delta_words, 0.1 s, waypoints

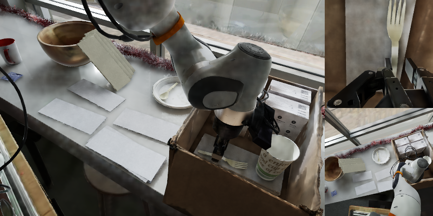R 177 543 392, -2 100 0, -41 -1 -91, 28. Camera 603, 2 68 74, 100 -2 0

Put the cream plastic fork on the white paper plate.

R right 6 down 13 ccw 1 tipright 1 open 1
